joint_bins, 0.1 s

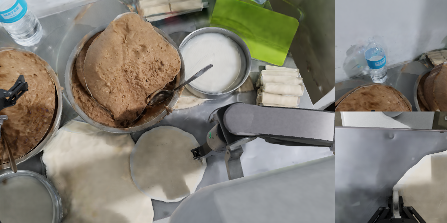R joints 27 36 -75 -99 -60 -25 62, 245 -56 11, 1 18 -98, 0 98 18, 9. L joints 9 18 -21 -117 2 55 -42, 460 328 266, 78 -20 -59, -25 -97 1, 70. Camera 112 76 951, 28 -8 -96, -27 -96 0

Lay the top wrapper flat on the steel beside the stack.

128 128 128 128 128 128 128 0 128 128 128 128 128 128 128 255
